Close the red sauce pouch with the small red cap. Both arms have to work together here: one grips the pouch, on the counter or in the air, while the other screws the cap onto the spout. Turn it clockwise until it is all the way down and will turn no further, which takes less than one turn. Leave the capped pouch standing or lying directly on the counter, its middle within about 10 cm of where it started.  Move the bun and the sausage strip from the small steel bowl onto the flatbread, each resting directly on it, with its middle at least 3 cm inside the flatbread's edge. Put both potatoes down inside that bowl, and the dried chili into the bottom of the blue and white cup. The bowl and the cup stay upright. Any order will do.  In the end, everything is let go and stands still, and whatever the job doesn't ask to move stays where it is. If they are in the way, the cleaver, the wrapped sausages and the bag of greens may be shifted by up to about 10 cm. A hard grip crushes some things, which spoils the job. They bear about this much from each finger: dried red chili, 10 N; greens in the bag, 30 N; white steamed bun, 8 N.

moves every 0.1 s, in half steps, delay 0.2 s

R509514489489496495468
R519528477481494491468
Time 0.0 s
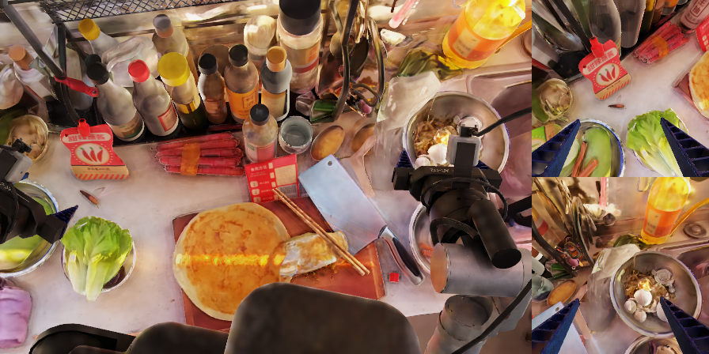C577 R574728315500563578600502498104e569719211 L412725296530584546584499445104e386669200

R528534472474492487480e572482510
R530538468470490486500e586474513
R532536467470488484500
R528536468470488486500
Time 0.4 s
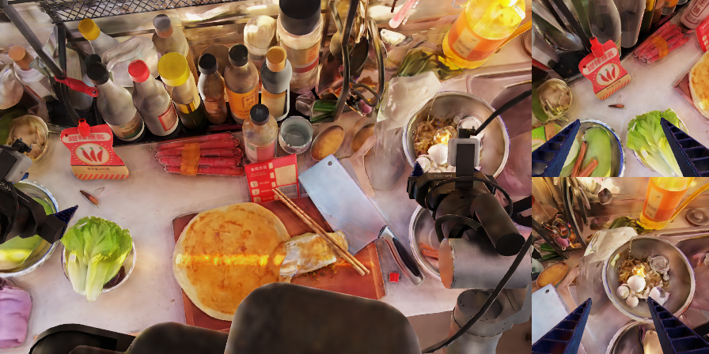C577 R580735309502575566600494504072e577716213 L412725296530584546584499445104e386669200

R530532466468486488500e560470522
R530530466468486488500e567462521
R534528467468486488500
R528528466468486490500
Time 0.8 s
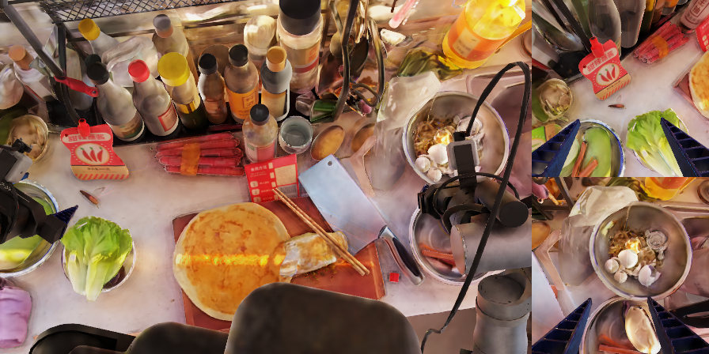C577 R586742301504588547598487516072e590711217 L412725296530584546584499445104e386669200

R530524466468486490500e560452524
R528522466469486492500e571438521
R524512481481492494500
R518508483483492496500
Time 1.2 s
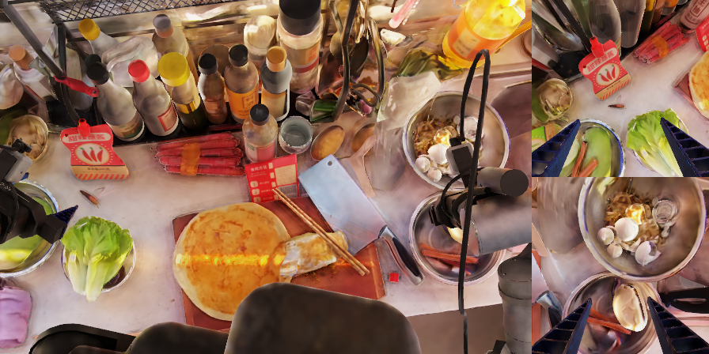C577 R591747294506596526595486529072e600703221 L412725296530584546584499445104e386669200

R515510480481490496500e528464516
R520508481481492496500e530460516
R515506488488494498500
R511504490490494497500
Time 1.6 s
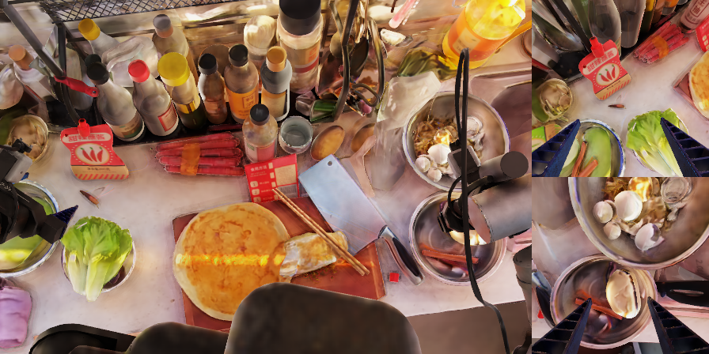C577 R594749290507599514593489536072e606696224 L412725296530584546584499445104e386669200

R509504489490494499500e521470509
R509504491492496499500e527462508
R513502492492496497500
R507504491492496499500
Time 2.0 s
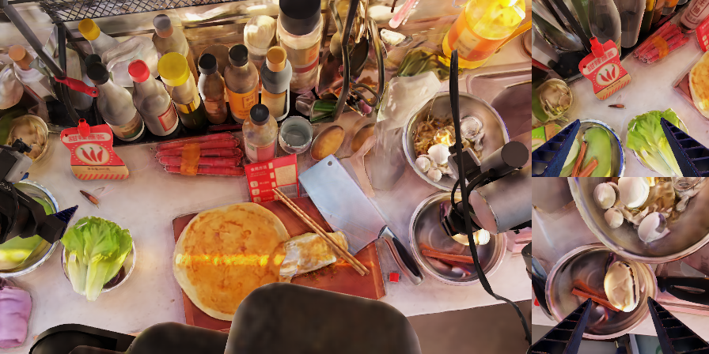C577 R597750288507599508591490540072e609691226 L412725296530584546584499445104e386669200

R509502491492496499500
R507502491494496499500e519464509
R504500497e519466506
R506500499
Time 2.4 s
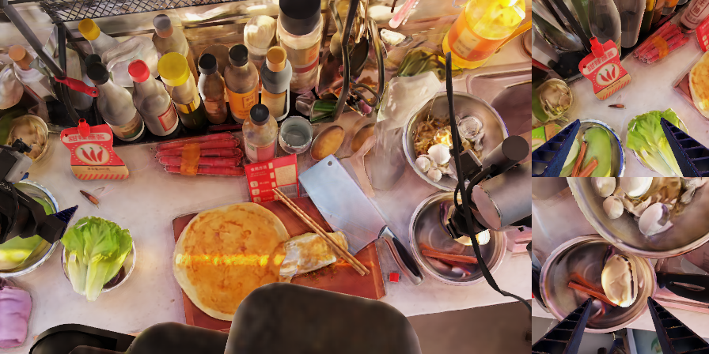C577 R597750286507600503590493543072e611688227 L412725296530584546584499445104e386669200

hold
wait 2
R502520502
R502540502498502500500
R504562497
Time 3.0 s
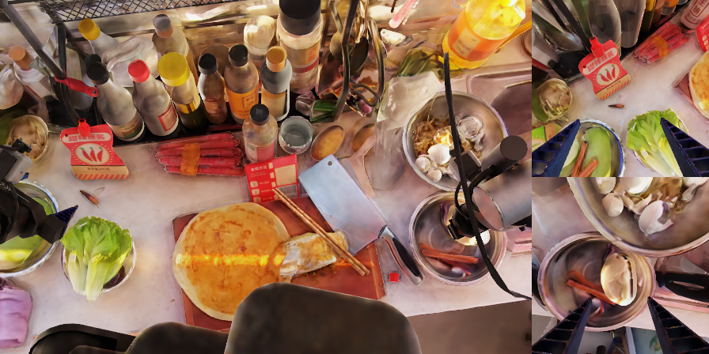C577 R598751287508600504590492543072e613685228 L412725296530584546584499445104e386669200

R504570499500502500500e500502498
R503556495e504494499
R508538497
R504518501500502500495
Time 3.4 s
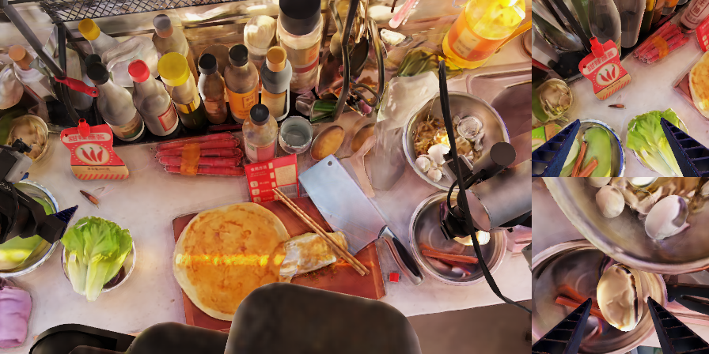C577 R599764286507600503590492542072e612687227 L412725296530584546584499445104e386669200

R500506500498500500495
R498500500500500500495
R498500500500500500495
R498500500500500500495
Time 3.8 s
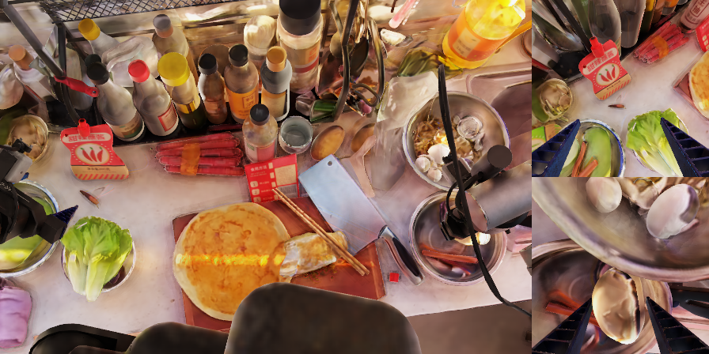C577 R599766287508600502591492542067e612687228 L412725296530584546584499445104e386669200

R500500500500500500495
R500500500500500500495
R500500500500500500495
R500500500500500500495
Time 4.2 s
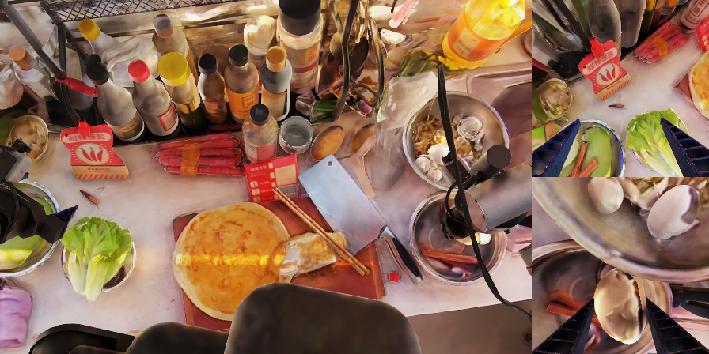C577 R599766287507600502591492542061e612687228 L412725296530584546584499445104e386669200

R500500500500500500495
R500500500500500500495
R500500500500500500495
hold
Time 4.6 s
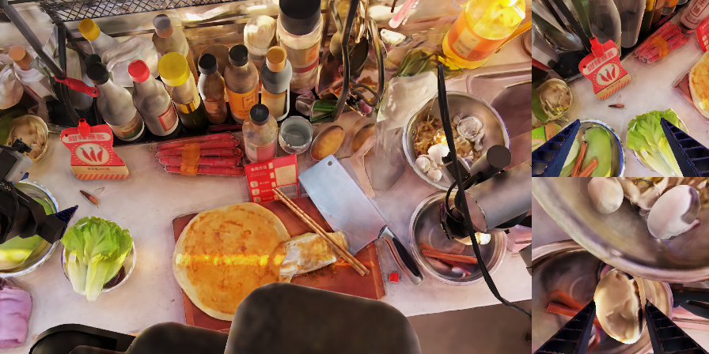C577 R599766287508600502591492542057e612687228 L412725296530584546584499445104e386669200

hold
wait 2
R498480500
R496460501
R493426505
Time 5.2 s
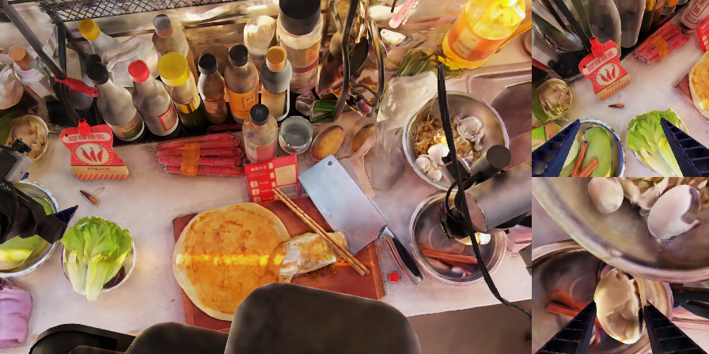C577 R599765286507600502591492542056e613685228 L412725296530584546584499445104e386669200

R489404506e524442517
R491414509e525438519
R497438506
R496472501
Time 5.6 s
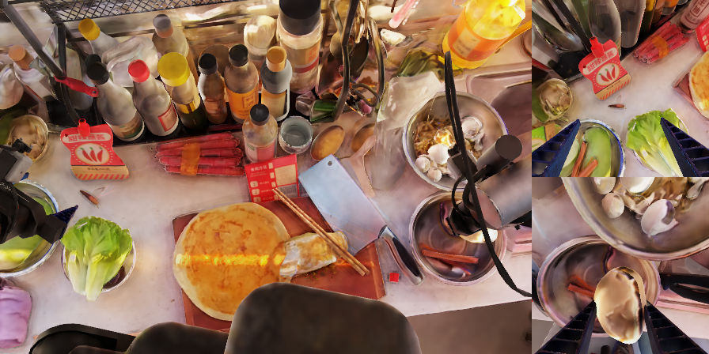C577 R597749287507600503591492541056e615679230 L412725296530584546584499445104e386669200

R498490502
hold
hold
R486500504e497502506
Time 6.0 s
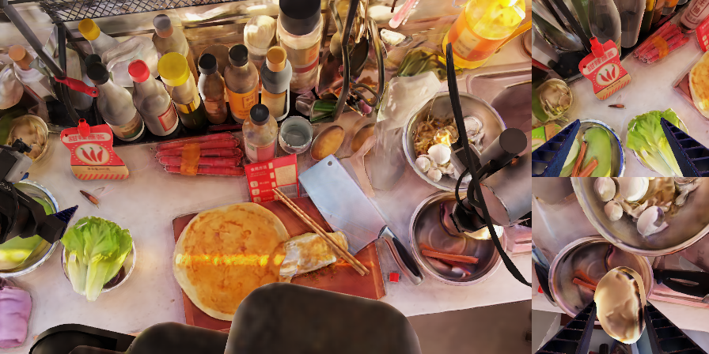C577 R597745287507600502591492542056e616676232 L412725296530584546584499445104e386669200

R448506515503498506500e487508522
R391512529504494514500e471518542
R341510536505492520500e454522565
R303504533505488520500e438518581
R276496518505484520500e422512593
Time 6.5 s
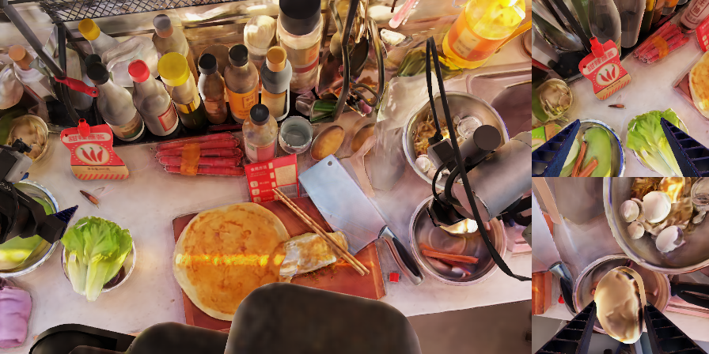C577 R577747292499600505590498543056e610678240 L412725296530584546584499445104e386669200

R263488496504478518500e406502597
R274484468502476512500e394490595
R292484441501474506500e385478588
R322488423502474500500e381468575
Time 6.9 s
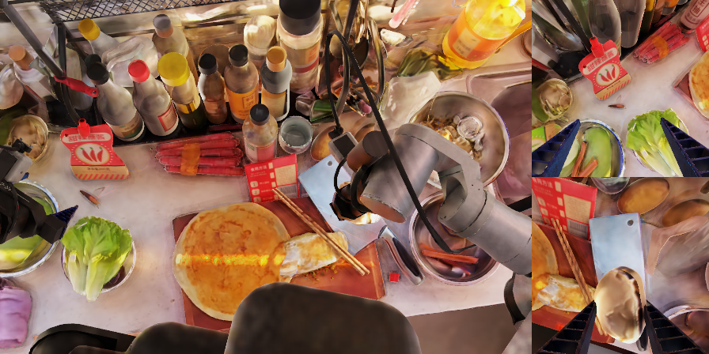C577 R530745292487599506585508553056e592679257 L412725296530584546584499445104e386669200

R359496412503474494500e385464560
R400504415505478489500e395462543
R435510424505482489500e413466528
R462512443505486491500e436474517
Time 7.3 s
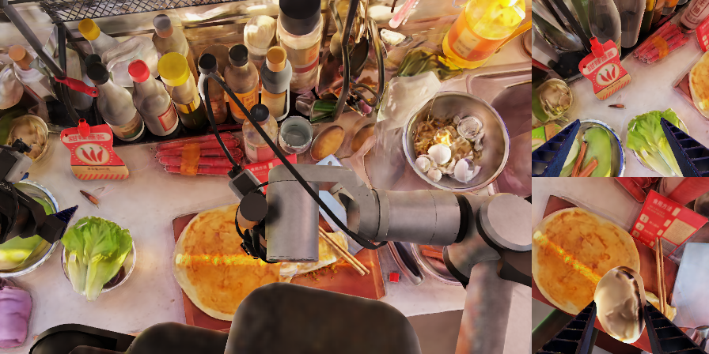C577 R500743275488599506575505565056e571673270 L412725296530584546584499445104e386669200

R481508466503492494500e461484507
R494504487e482494502
R499502496
hold
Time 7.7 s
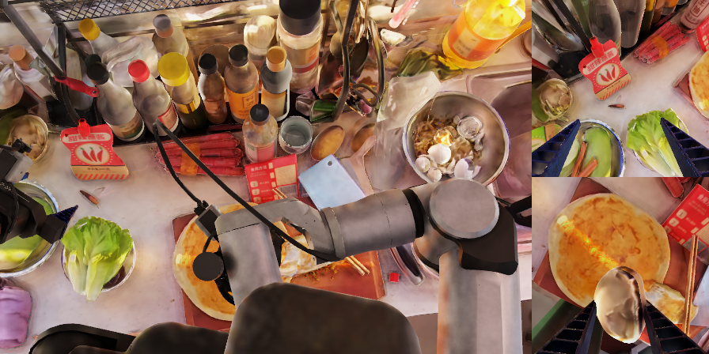C577 R495745267492599508571500570056e561669273 L412725296530584546584499445104e386669200

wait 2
R500516498
R498532498
R500524498
R500520498
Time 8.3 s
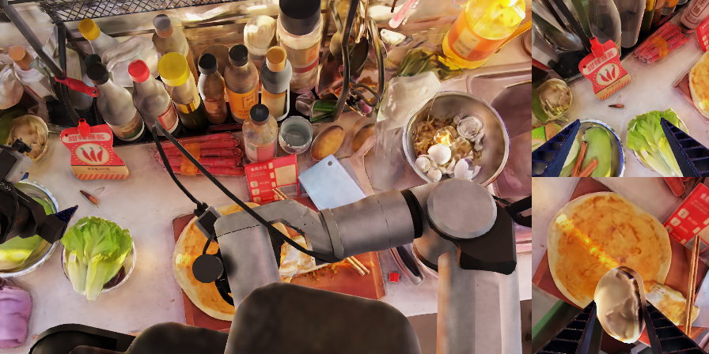C577 R495748267492599508571500570056e560670273 L412725296530584546584499445104e386669200

R498522500
R500524498
R500520498e496498501
R500516498e494496501
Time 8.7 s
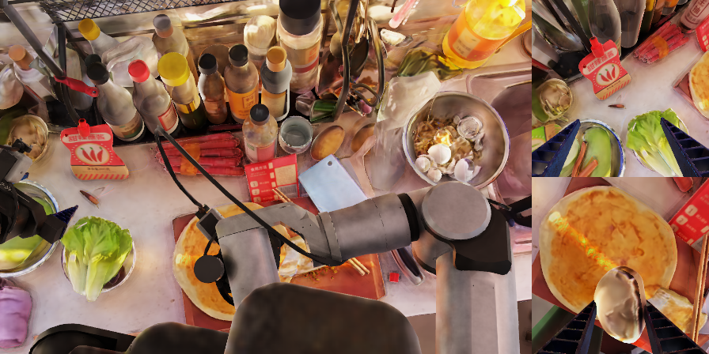C577 R495752267492599508571500570056e560672273 L412725296530584546584499445104e386669200

R500512500
R500512502
R498512500
R500512500
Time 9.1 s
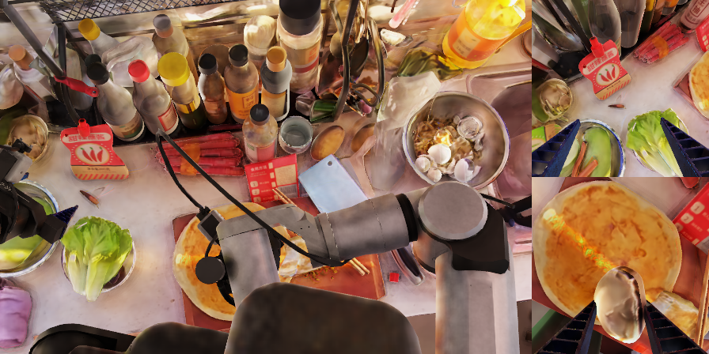C577 R495755267492599508571500570056e560672273 L412725296530584546584499445104e386669200

R498510498
R500506498500498500517
R500504498500498500517
R500502498500500500511
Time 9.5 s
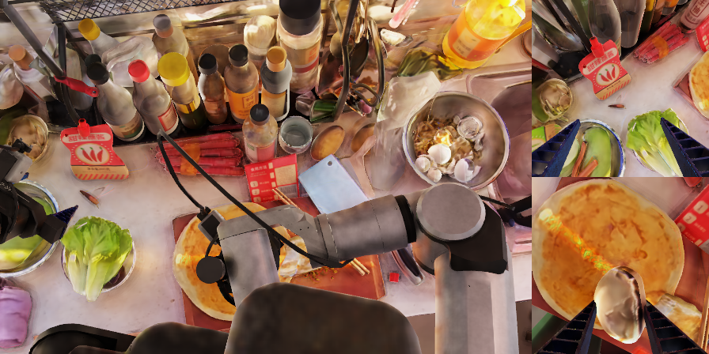C577 R495756267492599508571500570061e560673272 L412725296530584546584499445104e386669200

hold
hold
hold
hold
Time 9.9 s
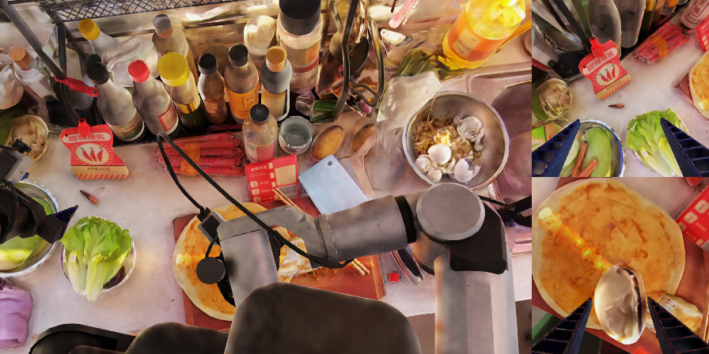C577 R495756267492599508571500570072e560672272 L412725296530584546584499445104e386669200

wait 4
R500480500
R500462500
R501430504500500500460
R506408503500500500460
R507420505502500502467
R511442505502500502486
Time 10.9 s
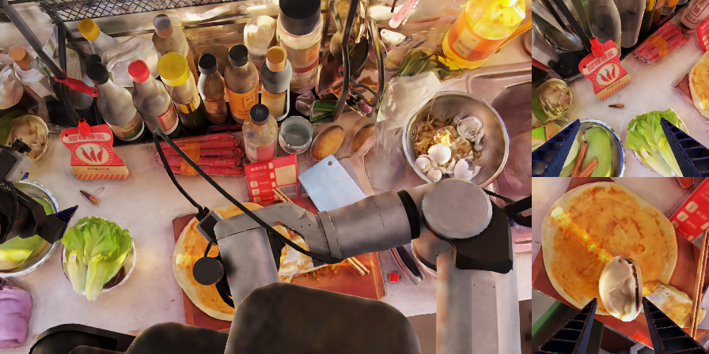C577 R495744266493600507571500570040e560668274 L412725296530584546584499445104e386669200

R508470501e509470505
R503488504e503480504
hold
hold
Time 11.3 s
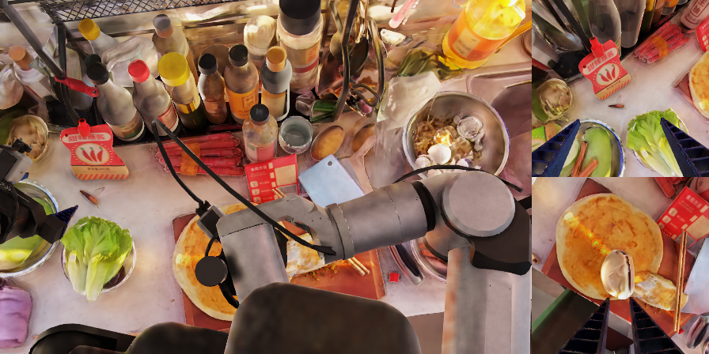C577 R497737266492599508571500571027e562662275 L412725296530584546584499445104e386669200

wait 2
R506502503498504500500e506498499
R522508513496518499500e522498499
R546516526494538499500e544496494
R571524533492558497500e565494489
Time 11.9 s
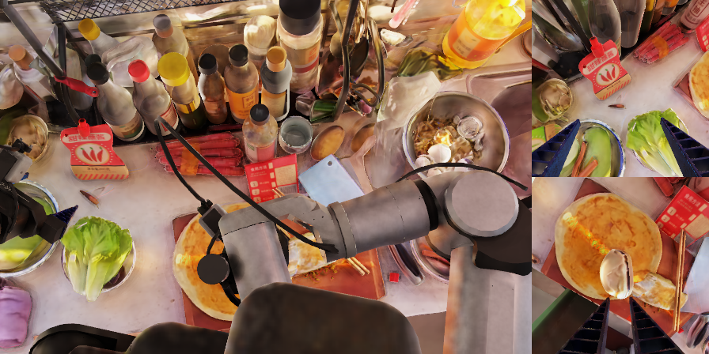C577 R499737267493600507575501567027e566661274 L412725296530584546584499445104e386669200

R594528538490572497500e582490483
R610532538488584498500e595488473
R626534535487596496500e602484462
R637534528487604494500e604482450
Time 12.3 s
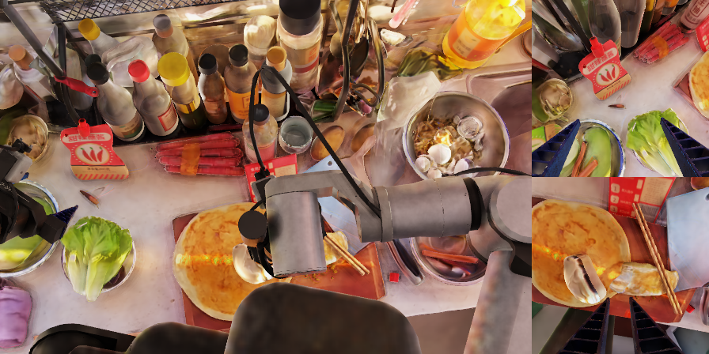C577 R516743275496600502598503521027e581659270 L412725296530584546584499445104e386669200

R648532520487608494500e605478437
R655528509489612495500e603474426
R656524501491612493500e594472417
R654520489493610493500e581470412
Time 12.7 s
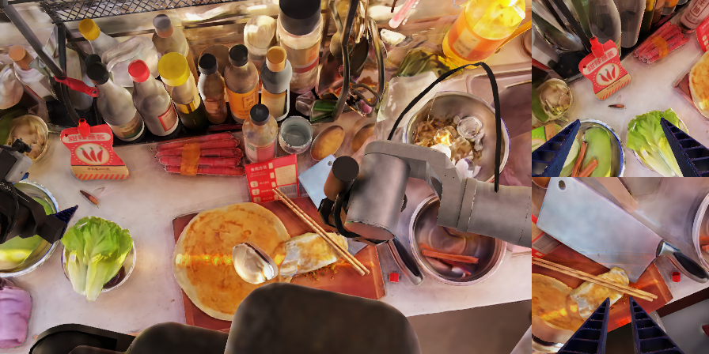C577 R546749280498600495583499445027e601654258 L412725296530584546584499445104e386669200

R645516482495604493500e569468412
R634510476495594495500e553470416
R618506474497582494500e542472424
R597502475499568494500e530476435
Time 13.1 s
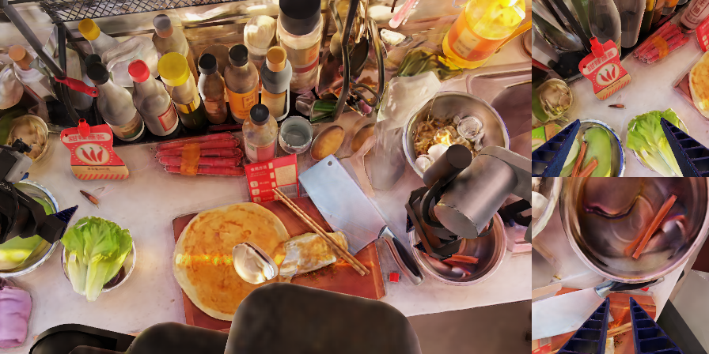C577 R576752278498600492521493403027e616648242 L412725296530584546584499445104e386669200

R570500478499550496500e518482453
R543500486500530498500e510490472
R516502496500512500500e503498490
hold
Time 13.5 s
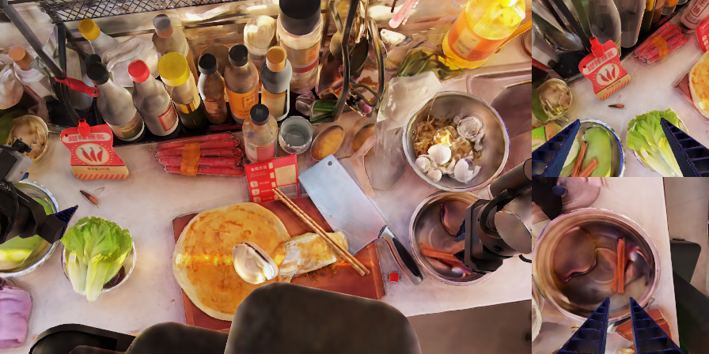C577 R592752274498600493484492402027e621644231 L412725296530584546584499445104e386669200

hold
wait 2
R502514498
R503530495500498500500
R507552489
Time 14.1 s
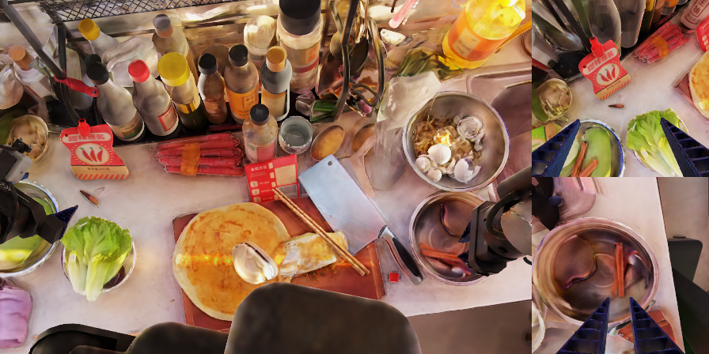C577 R592753274497600493482493402027e621645231 L412725296530584546584499445104e386669200

R507568489
R505546489
R503538492
R502544498
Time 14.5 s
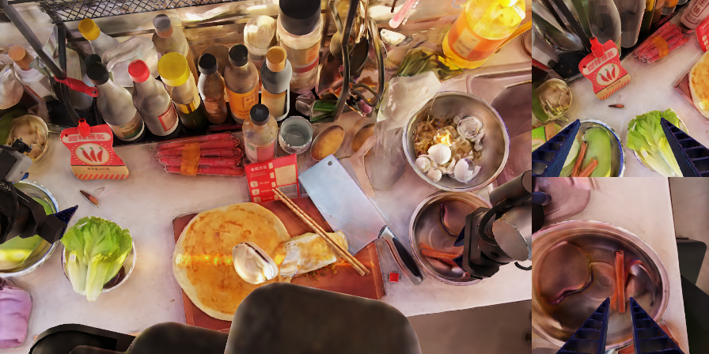C577 R593763272497600492483492402027e621649233 L412725296530584546584499445104e386669200

R499542492
R501530496
R502516498500498498492
R502506498500498498492
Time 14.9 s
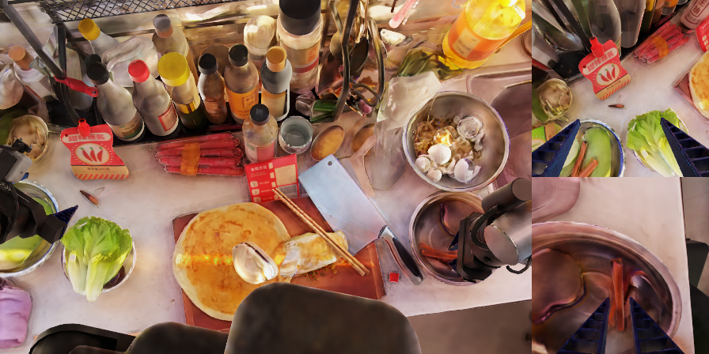C577 R593771271497600493483492402027e620653234 L412725296530584546584499445104e386669200

R500502500500498500485
R500500500498500500487
R500500500498500500490
R500500500500498500493
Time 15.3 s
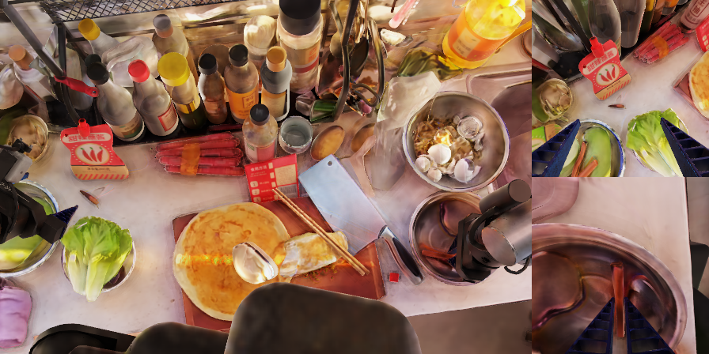C577 R593771271498600492483492402008e620654235 L412725296530584546584499445104e386669200

R500500500500500500494
R498500500500500500495
hold
R498478502
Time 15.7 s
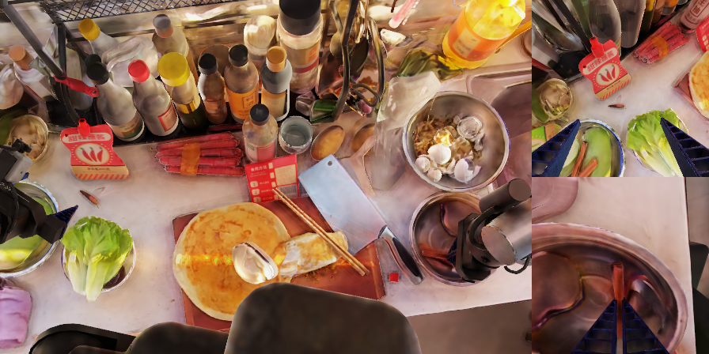C577 R593771271498600492484492402008e620652235 L412725296530584546584499445104e386669200

R496454503
R491420505
R485398506
R485412508
R489434506
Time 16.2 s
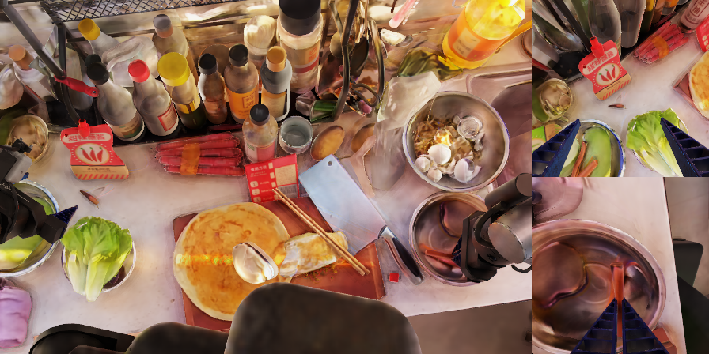C577 R592757271498600491484491402008e621647232 L412725296530584546584499445104e386669200

R494466501
R499488504
hold
hold
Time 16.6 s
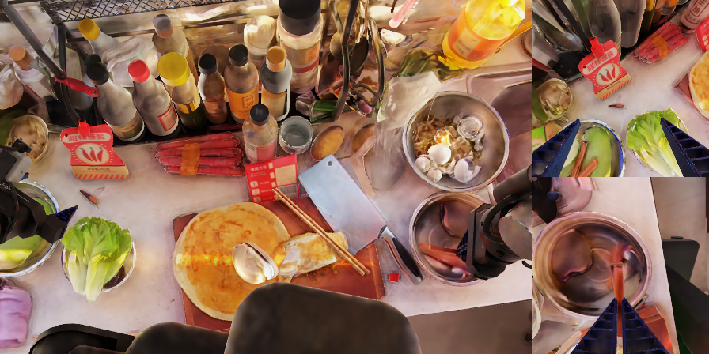C577 R590749272498600492484492402008e621642230 L412725296530584546584499445104e386669200

R495500505e499502504
R482502517e494506519
R462504533e487514538
R442506546500498502494e477520556
R421506557e467524571
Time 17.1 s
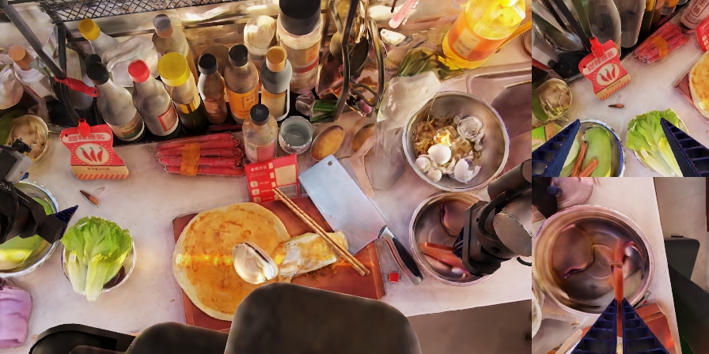C577 R586750275498600491483491402008e619644234 L412725296530584546584499445104e386669200

R404506564500498502494e454526581
R384504566500496502494e439528589
R369500560500496502494e427526591
R356498552500496502494e415524586
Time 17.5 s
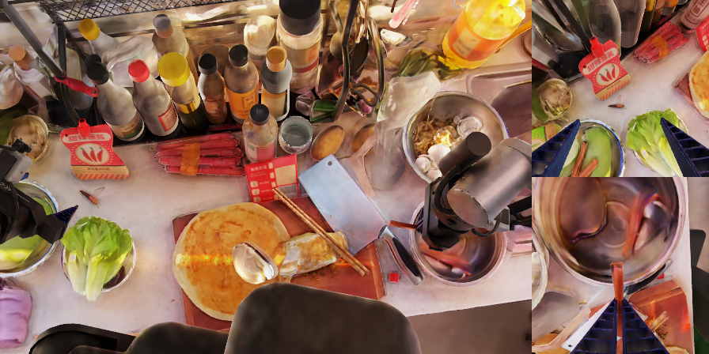C577 R567751287497600491485491402008e610649249 L412725296530584546584499445104e386669200

R348496541498496502494e402522582
R342494525e395520573
R344492511500498500494e389516561
R350492496498496500494e387514548
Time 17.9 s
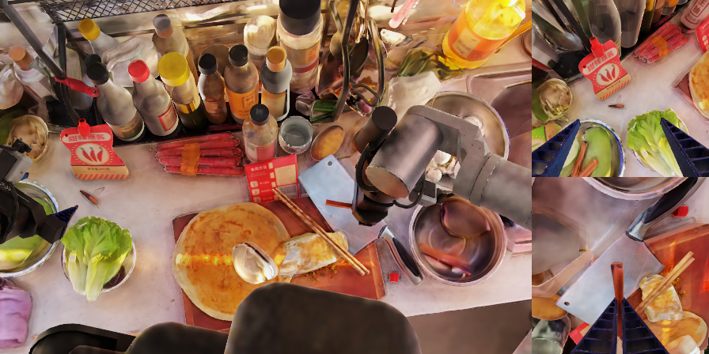C577 R535751294495599490487489401008e591654266 L412725296530584546584499445104e386669200

R361492487498496498494e390512537
R376492476e396510524
R393492472498496498494e411506514
R418494473e426506508
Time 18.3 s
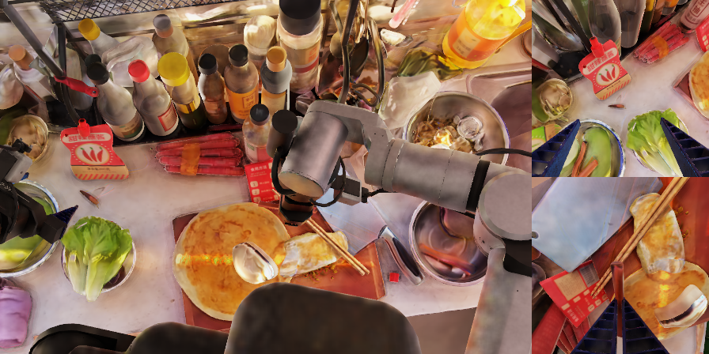C577 R506750291496599488489488401008e570656274 L412725296530584546584499445104e386669200

R438496478e446504503
R464498487e468502500
R485498496e484502500
hold
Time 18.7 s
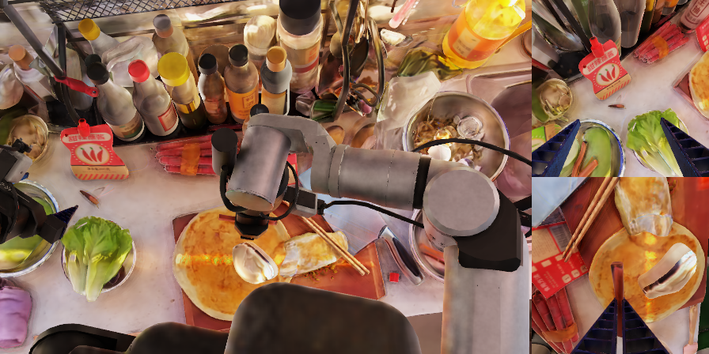C577 R493749286497599487491487401008e558657276 L412725296530584546584499445104e386669200

hold
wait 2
R500520502
R500540500500500498494
R502558498
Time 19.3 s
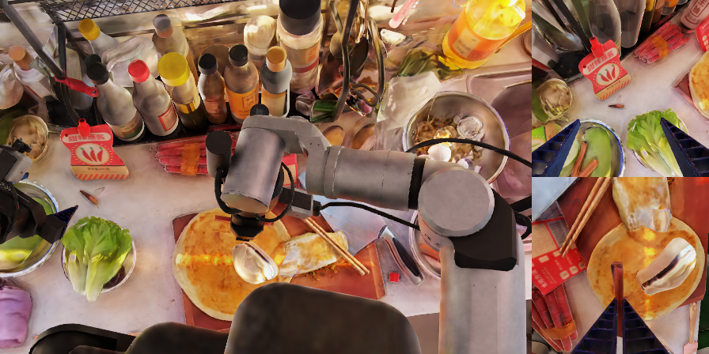C577 R492750287497599488491487401008e557659275 L412725296530584546584499445104e386669200

R502564500
R504556499
R504542499
R502522500500500500515
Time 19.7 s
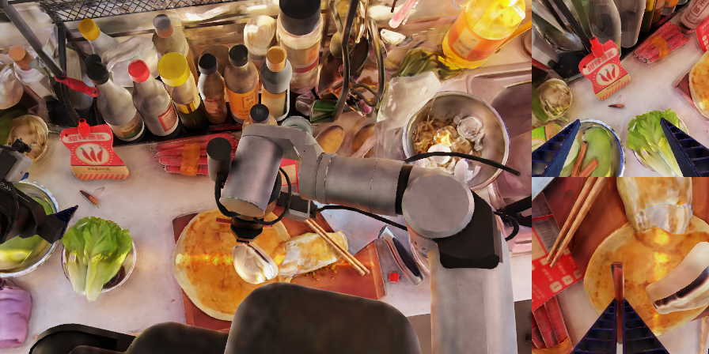C577 R492761286498599487491487401008e554664275 L412725296530584546584499445104e386669200

R502508500500500498515
R500502500500500500511
hold
hold
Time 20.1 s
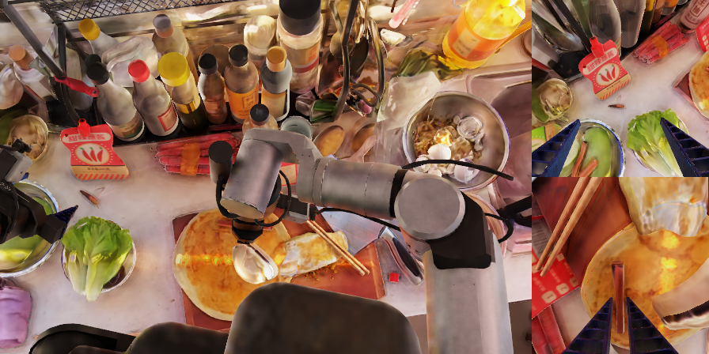C577 R492764286498599487491487401021e554666274 L412725296530584546584499445104e386669200

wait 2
R502484500
R502468500
R504442499
R508424499
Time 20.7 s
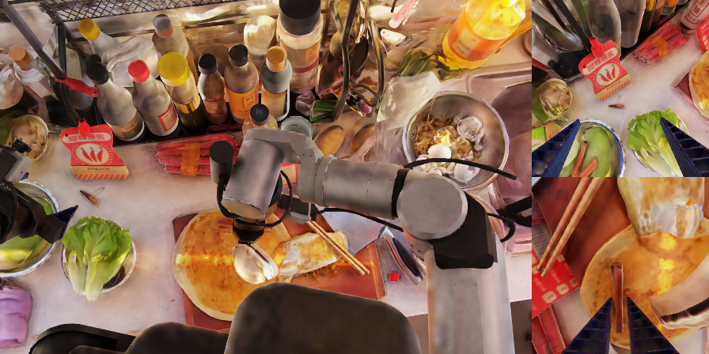C577 R493761286498599487491487401021e555664275 L412725296530584546584499445104e386669200

R508434499
R506450499
R504474497
R498490500
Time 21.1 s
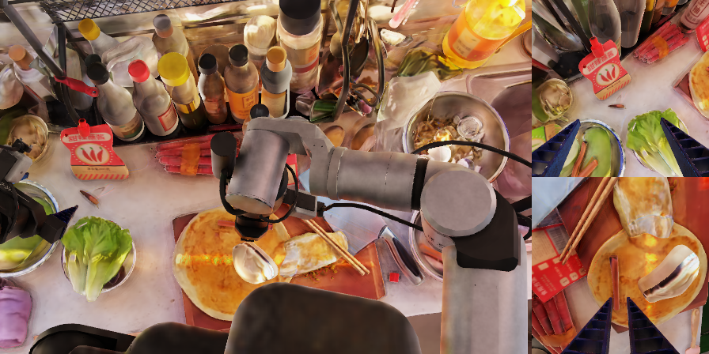C577 R495749286498599487491487401021e559658276 L412725296530584546584499445104e386669200

hold
hold
hold
R514502510506492499540
R529506522512486500540
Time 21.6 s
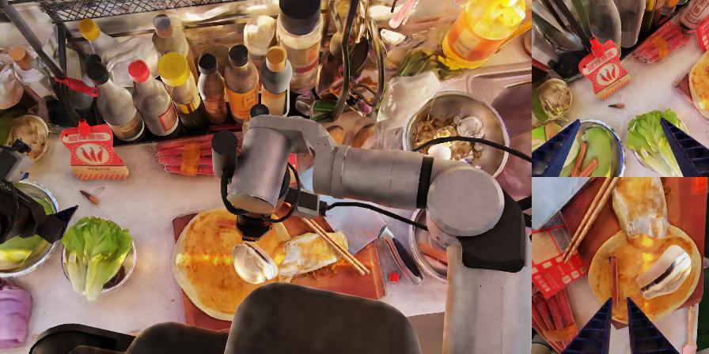C577 R495748286498599487491487401021e561656276 L412725296530584546584499445104e386669200

R549512536518480500527
R558514539520476499509
R537510523512486500500
R537510523512486500500
